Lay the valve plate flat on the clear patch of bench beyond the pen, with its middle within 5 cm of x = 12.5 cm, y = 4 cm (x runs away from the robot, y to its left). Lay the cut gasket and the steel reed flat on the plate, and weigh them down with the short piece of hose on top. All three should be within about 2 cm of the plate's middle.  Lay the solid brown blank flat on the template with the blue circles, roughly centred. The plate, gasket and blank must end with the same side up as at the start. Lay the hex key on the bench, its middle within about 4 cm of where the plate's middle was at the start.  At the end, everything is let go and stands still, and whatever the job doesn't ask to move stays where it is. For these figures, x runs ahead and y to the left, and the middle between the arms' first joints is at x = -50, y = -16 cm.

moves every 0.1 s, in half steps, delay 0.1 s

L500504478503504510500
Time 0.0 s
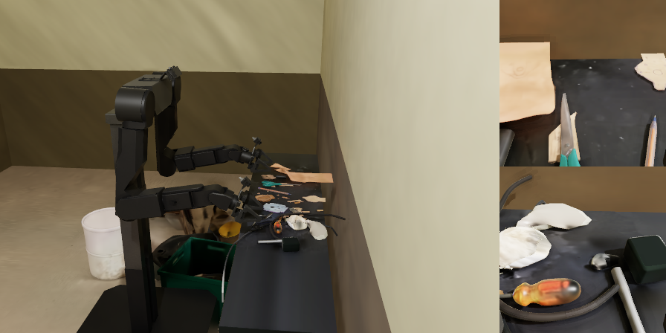C520 R510679618592537490490497401099e389674621 L524675735594534490489501401099e406675758

L497508456506508519500
L503500431506512521500
L505492417506512523500
L505486435503510514500
L505488437501510514500
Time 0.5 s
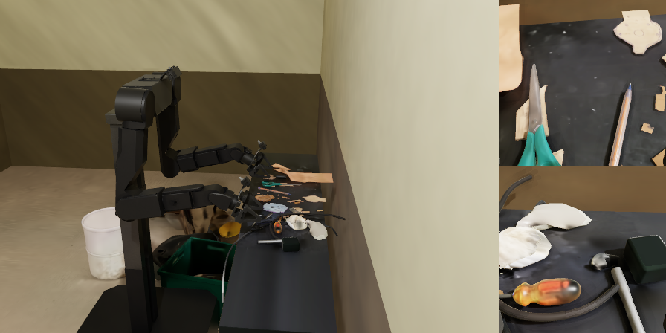C520 R510679618592537490490497401099e389674621 L523679724584553488483504402099e412675755

L501500434506510523500
L505494437503510514500
L507494433502512516500
L497516434507512527500
L506504439504510516500
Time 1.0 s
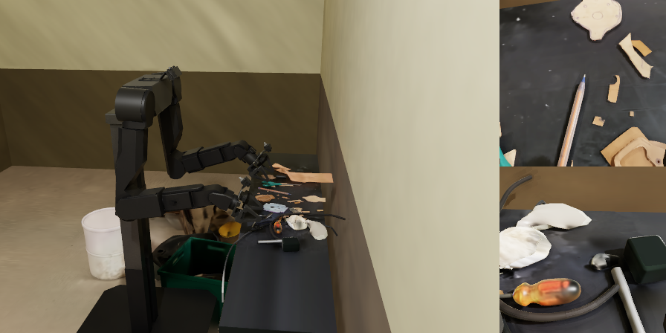C520 R510679618592537490490497401099e389674621 L523680712571569484474505403099e421675749

L505500433504510518500e552492480
L497514434509510527500e562488481
L506506443508512517500
L506506445504510520500
L497516430507510529500
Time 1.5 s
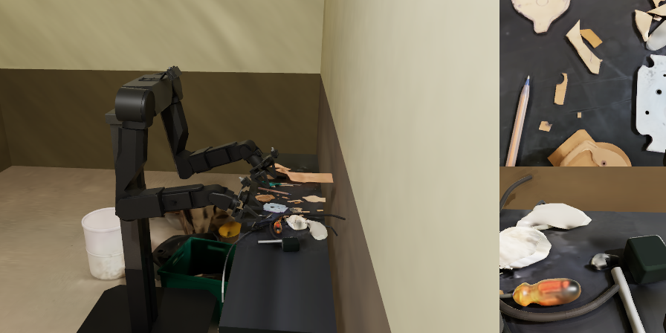C520 R510679618592537490490497401099e389674621 L523681699556581484466505406099e433673743

L501508434504510520500
L503502435504510518500e556480482
L497514448507510525500e561476492
L506512459510512517500
L507514473505504510500
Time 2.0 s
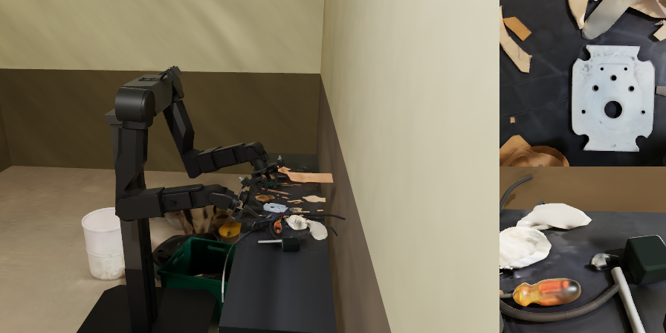C520 R510679618592537490490497401099e389674621 L522683684537591482458500409099e444669737

L497524470503502508500
L494522464503504508500e526488497
L496512466503504506500e533484505
L506506479504506502500
L506510501
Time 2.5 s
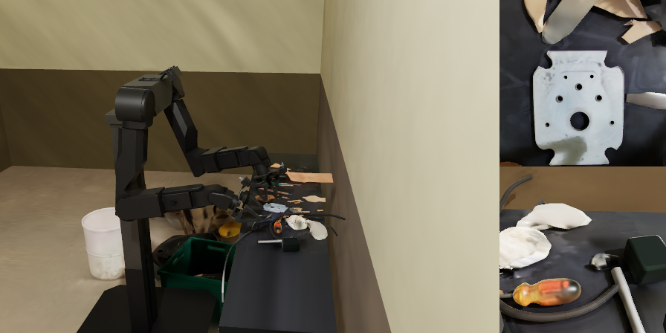C520 R510679618592537490490497401099e389674621 L521687676531594482455498411099e450667735

L503516506
L503516506e516492522
L501520506e519490526
L505520514508502497500
L507512507
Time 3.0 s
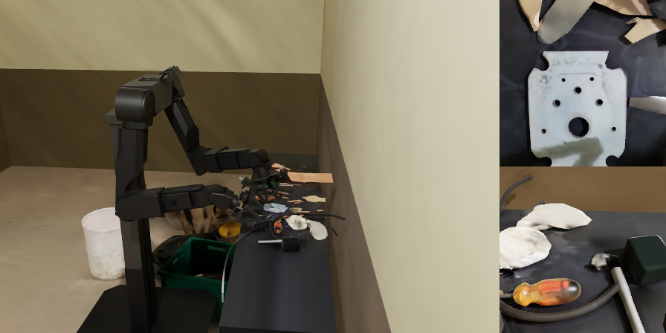C520 R510679618592537490490497401099e389674621 L522690676530594483455498411099e452665738

L502506502
L502502502
hold
hold
hold
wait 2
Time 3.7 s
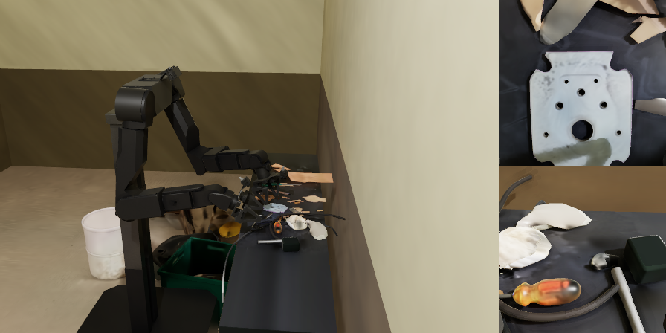C520 R510679618592537490490497401099e389674621 L522691676530594483455499411099e453665738

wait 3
L500516500
L498532498
L494538499
L490534499
L488528499e507496513
L488528497e508494515
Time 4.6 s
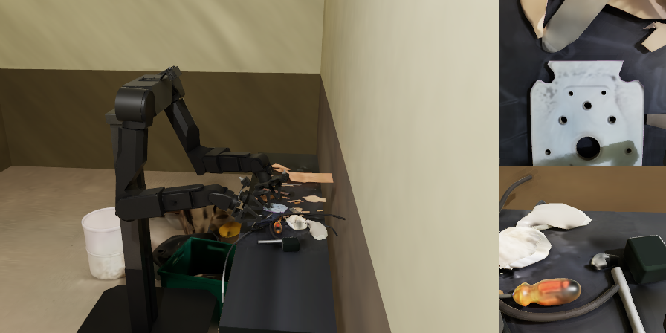C520 R510679618592537490490497401099e389674621 L523695676531593483455499410099e453665738

L492524505
L500512502
L500508498
L498510498
L498512498e511492509
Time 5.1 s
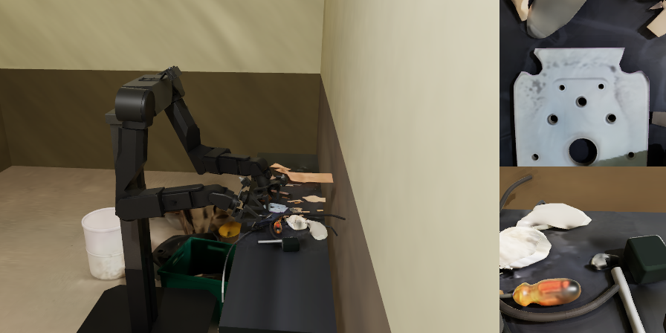C520 R510679618592537490490497401099e389674621 L522699676531594484455499411099e454665741

L496514498e513492511
L494514503502502502460
L492514501502500504460
L492514503502498504473
L492514503500500504484
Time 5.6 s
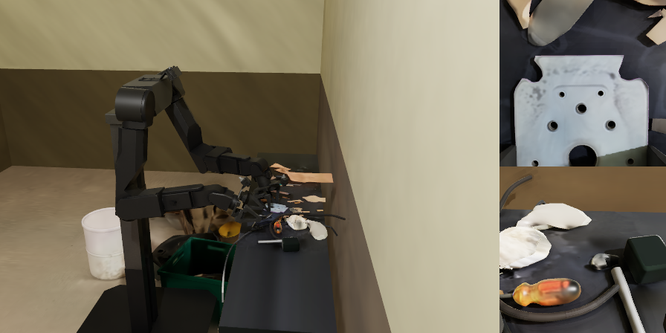C520 R510679618592537490490497401099e389674621 L523699676532593483455500411076e456663742

L492514501500500504484
L492514503500498504484
L494500503
L494488501
L496470500
L498454496e517488512
L501436494e526484513
L511418493497504490490
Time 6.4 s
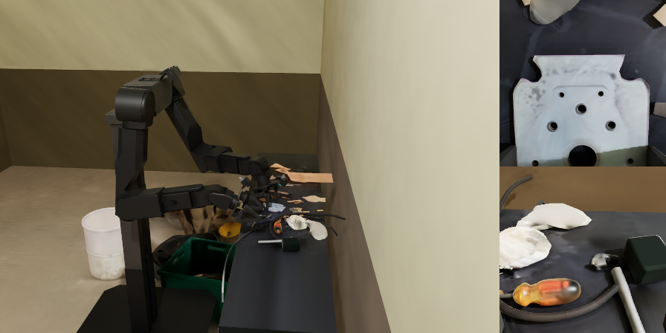C520 R510679618592537490490497401099e389674621 L520698677526596487457499410076e457663742

L515428486495504488490
L510450485495504488490
L505472491495502492490
L503476492495502494490
L503476492495502494490
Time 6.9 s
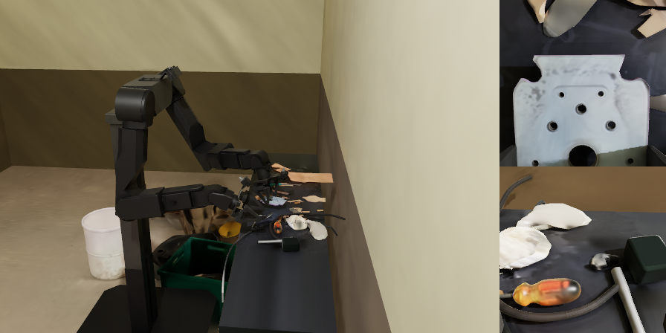C520 R510679618592537490490497401099e389674621 L521691677528595486456500410076e459661744

L505476491495502494490
L503480494
L504488498
L504492498
L504496500
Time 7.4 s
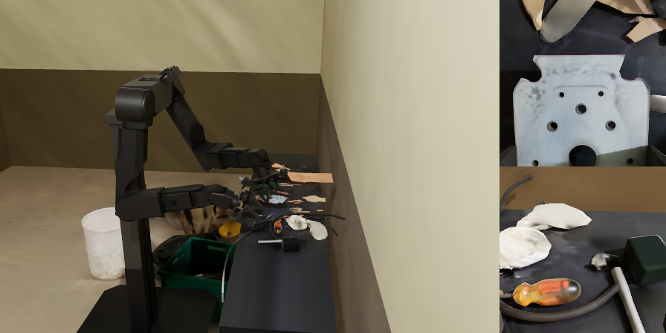C520 R510679618592537490490497401099e389674621 L521689676529594484455499410076e460661744

L502496500
hold
hold
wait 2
L518500522500496500490
L537500544500494500490
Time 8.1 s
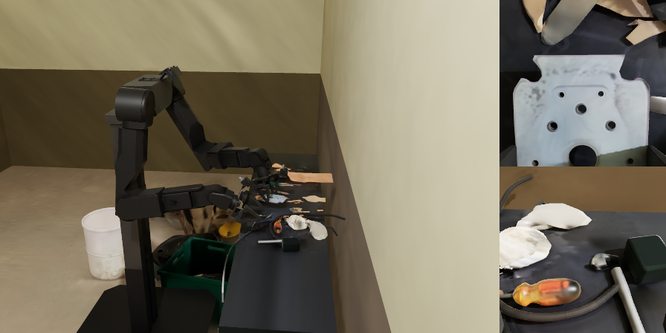C520 R510679618592537490490497401099e389674621 L522689676530594484455499411076e460660744

L551502565502490500490
L556506571502486500490
L549512565500488504490e524476538
L533514545502492504490e521478530
L540510554506490499490
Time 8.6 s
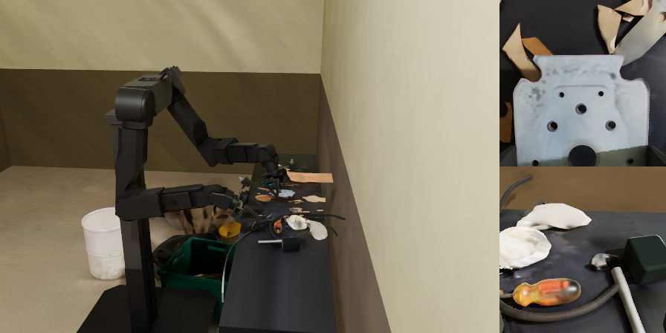C520 R510679618592537490490497401099e389674621 L532687689531594484461498408076e463657751

L539512550502492502490
L542516560500490504490
L538510556502488502490
L536510555502490504490e519476526
L539512550500492504490e523474524
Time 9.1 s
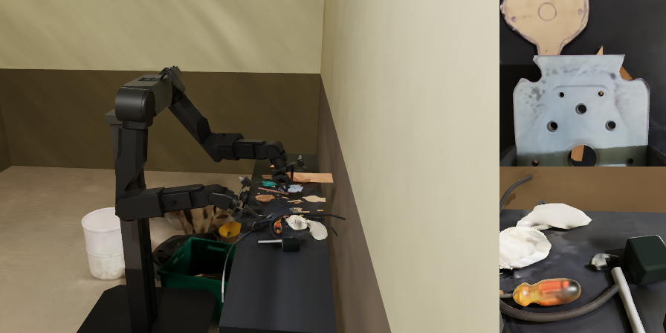C520 R510679618592537490490497401099e389674621 L541688699533594487467498406076e467653757

L552510573506488501490
L534512555504490502490
L531516549500490504490
L538516552500490504490
L549512569502486504490
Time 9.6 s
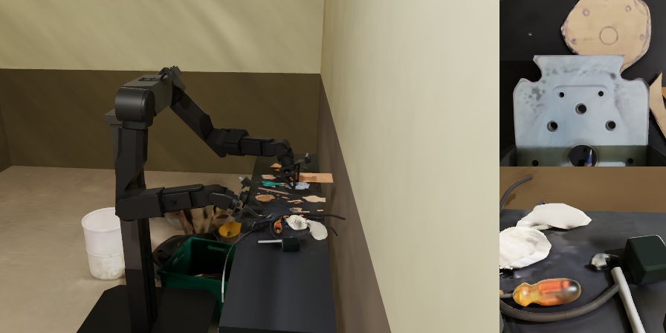C520 R510679618592537490490497401099e389674621 L550688710534594490472499404076e471648761

L536510557500488502490
L525524544500492504490
L515538531498496504490e511486507
L518538534500494504490
L514530537506494503490
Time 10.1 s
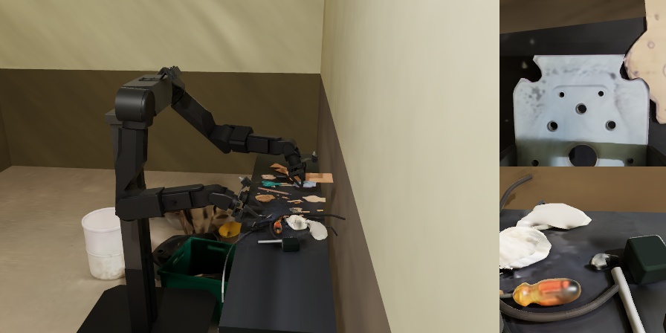C520 R510679618592537490490497401099e389674621 L559691719534593490477497403076e474644763

L511528527504496504490
L506524517
L501524512
L499524506
L496526504
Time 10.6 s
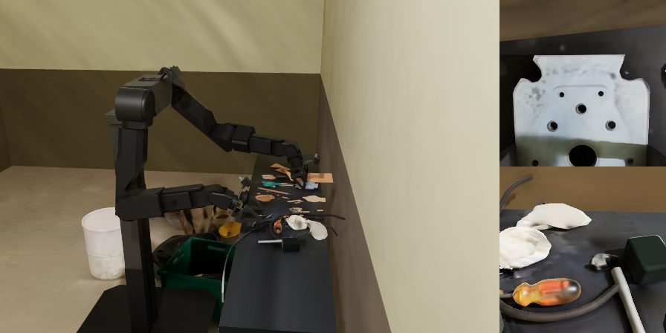C520 R510679618592537490490497401099e389674621 L561695724535593492479499402076e475642764

L496526500
L496526498
L494522499
L494516497
L495512492
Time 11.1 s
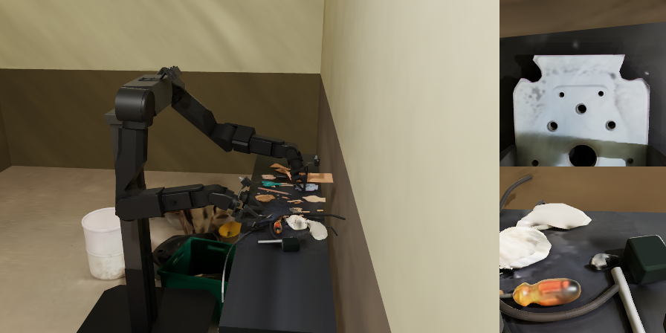C520 R510679618592537490490497401099e389674621 L562697726535594493480500402076e475642764

L495512492
L495512492
L495508492
L497504492
L498504496
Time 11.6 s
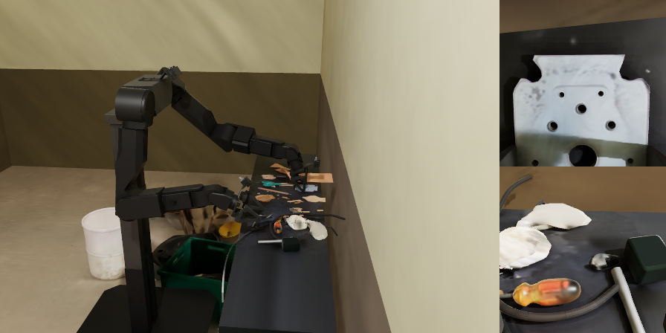C520 R510679618592537490490497401099e389674621 L561699725534594493480500402076e475642763

L498502498
hold
hold
L498502500498498502514
L498502500498498502513
L500502500500500500511
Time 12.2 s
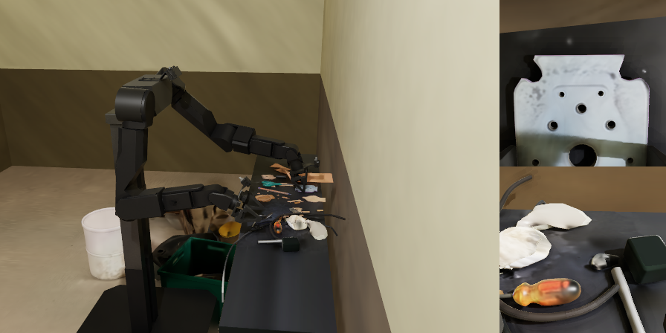C520 R510679618592537490490497401099e389674621 L561699725534594493480500402081e476642763

hold
hold
hold
L498486502
L498472502
L491458493500498498500
